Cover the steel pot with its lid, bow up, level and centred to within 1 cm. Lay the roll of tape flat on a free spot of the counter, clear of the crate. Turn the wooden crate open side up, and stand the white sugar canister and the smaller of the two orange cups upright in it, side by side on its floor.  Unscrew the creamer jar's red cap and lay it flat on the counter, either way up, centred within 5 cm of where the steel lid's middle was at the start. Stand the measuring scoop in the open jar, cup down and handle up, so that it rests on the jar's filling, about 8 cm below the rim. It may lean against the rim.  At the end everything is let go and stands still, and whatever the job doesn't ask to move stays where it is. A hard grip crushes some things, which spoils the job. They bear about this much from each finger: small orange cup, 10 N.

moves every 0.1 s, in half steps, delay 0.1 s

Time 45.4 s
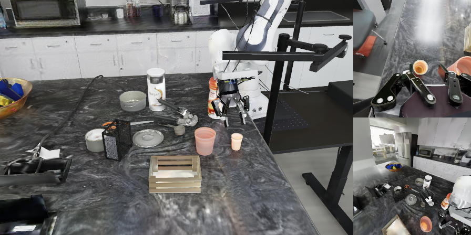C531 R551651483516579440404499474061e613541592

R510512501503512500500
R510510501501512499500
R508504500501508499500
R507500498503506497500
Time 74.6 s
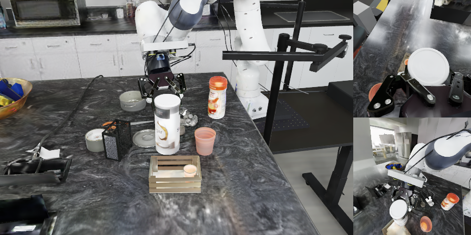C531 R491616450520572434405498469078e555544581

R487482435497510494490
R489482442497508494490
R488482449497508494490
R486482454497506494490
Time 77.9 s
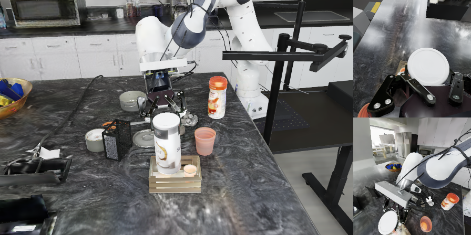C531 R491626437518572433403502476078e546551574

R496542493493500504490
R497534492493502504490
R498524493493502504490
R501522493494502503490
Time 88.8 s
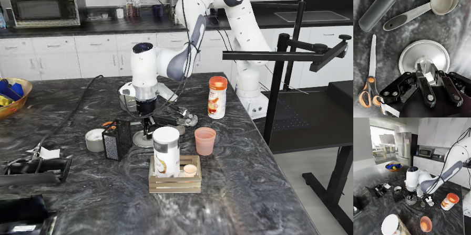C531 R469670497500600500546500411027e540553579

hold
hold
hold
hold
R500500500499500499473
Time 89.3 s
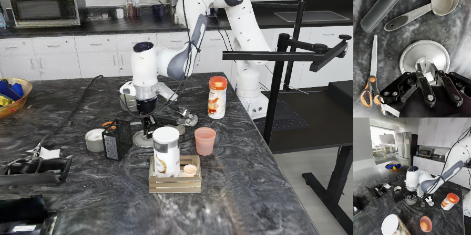C531 R469669497499600500546500411027e541553579

R500500500499500499473
R500500500499500499476
R501500499499500499486
hold
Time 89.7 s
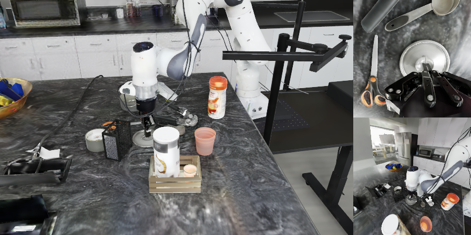C531 R469669497499600500545500411004e541553579

hold
hold
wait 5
R497464509500492500497
R492428520500482500497
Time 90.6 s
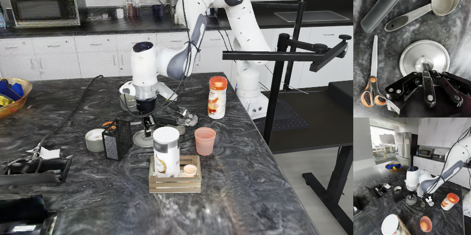C531 R469669497500600499545500411003e541552580

R481418543501468499497
R476418563503458500497
R472432573504452498497
R473446577504448498497
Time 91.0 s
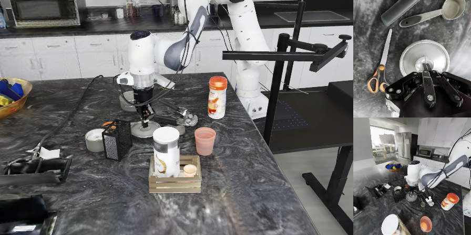C531 R466660502499600498558499419003e544549583

R478460578504446498497
R478464578504446498497
R479468580504446498497
R479466580504446498497
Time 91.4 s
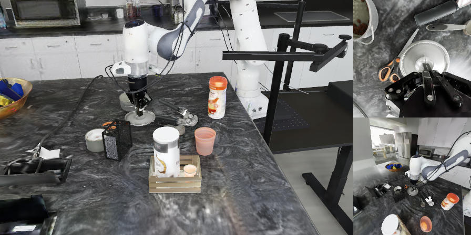C531 R460654513499600498577500436003e547547587

R479468580504446498497
R479468580504446498497
R478470578503446497497
R478472578503446497497
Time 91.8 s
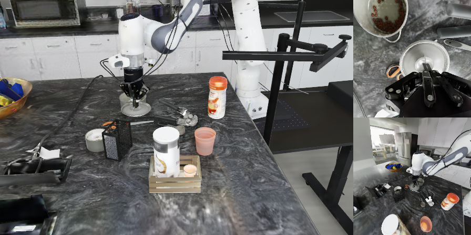C531 R456651524499600499591500459003e549545590

R476472580501446499497
R475472578501446499497
R479474574501448499497
R482474565501454499497
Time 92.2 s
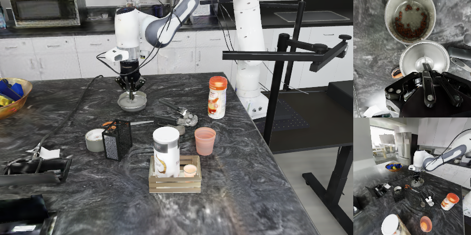C531 R451648536500600499599500484003e550544593

R487476554501460499497
R494480535504472498497
R495482528504478498497
R496484524503480497497
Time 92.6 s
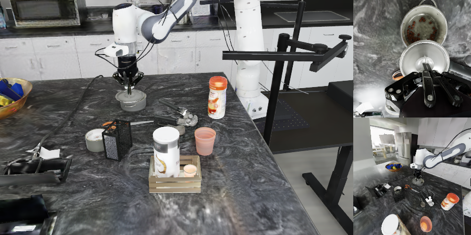C531 R448646543500600499600500502003e551543595

R494482527501480499497
R491482527501482499497
R491482527501484499497
R492482523501486499497
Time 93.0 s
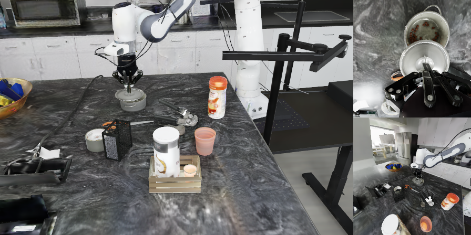C531 R447646546499600499599501510003e551543596

R492482523501486499497
R493482519501488499497
R495482514501490499497
R499484510501494499497
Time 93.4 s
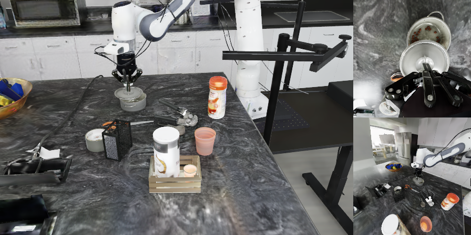C531 R446645549499600499599501516003e551543596

R499484507
R500484506
R500486506
R497486506
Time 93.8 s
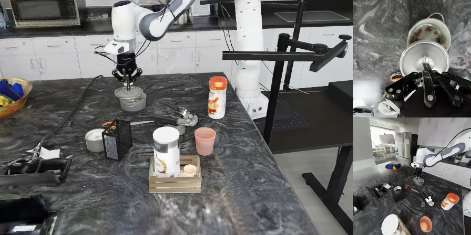C531 R446645549499600499598501517003e552543596

R497490503
R497494500
hold
R498502496
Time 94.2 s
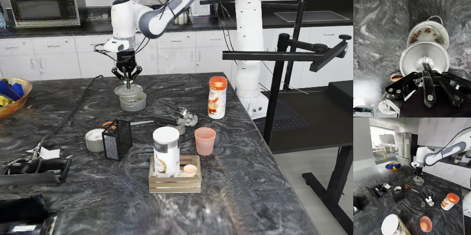C531 R446643550500600500598500518003e552543596

R498502496
R498504496
R499502499
hold
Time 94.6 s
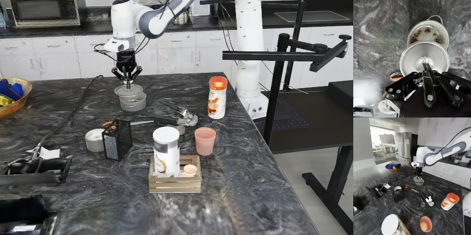C531 R446643550500600500598500518003e552543596

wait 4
R503514525
R507524548
R510532565
R513532565
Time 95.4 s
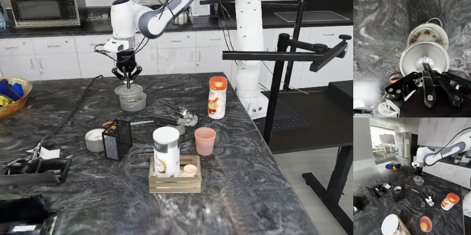C531 R446644553501600500598499518003e552543597

R512534553
R511534538
R512528525
R510526515500498506497
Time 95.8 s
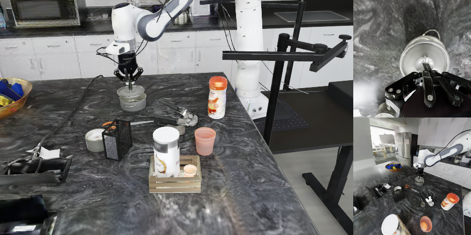C531 R447649560503600500598497517003e552543598

R507522513500498506497
R504516510500498506497
R503518508500498506497
R500520508500498506497
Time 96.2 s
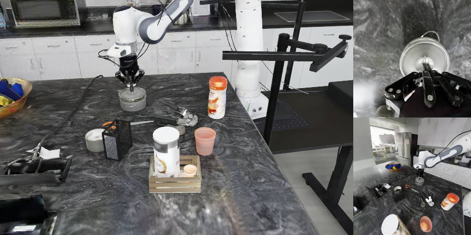C531 R448652561503600500598497518003e552543598

R500520508500498506497
R499524507500498506497
R499526507500498506497
R497522506502498507497
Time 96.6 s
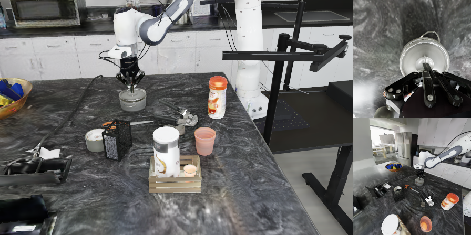C531 R448654561503600499598497518003e551543598

R497518506502498507497
R496512507502498507497
R497510509502498507497
R497508509502498507497
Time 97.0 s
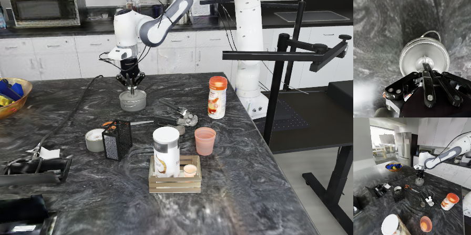C531 R448655561503600499598497518003e551543599

R497508509502498507497
R500508508
R504506510
R504506510
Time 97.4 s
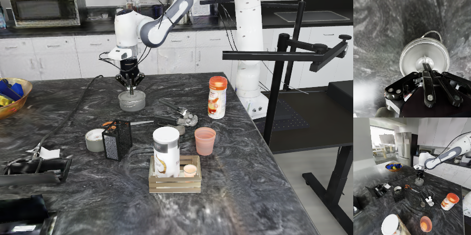C531 R447655561501600498598499518003e551543599

R506506508
R507506507
hold
hold
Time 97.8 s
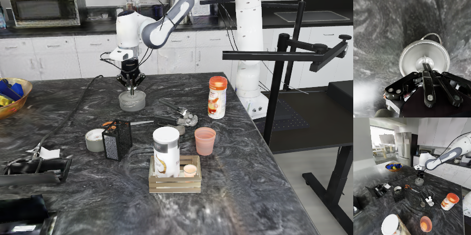C531 R447656562500600499598500518003e552543599

hold
hold
R501498499501500499519
R501498499501500499519
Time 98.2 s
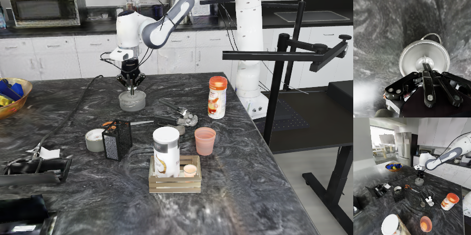C531 R447656562500600500598500519004e552543599

R501498499501502499518
R497494497499502499508
R496492496
R496492496
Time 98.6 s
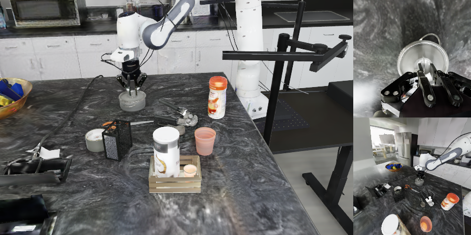C531 R448657562500600500598500519022e552543599

R496492496
R496492496
R496494496
R498496496
hold
R511464494499508499500
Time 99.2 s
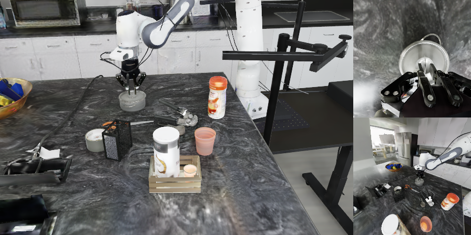C531 R447656562500600500598500519022e552543598

R522428491499516499500
R542424488500530500500
R561434486501542501500
R576456487501548501500
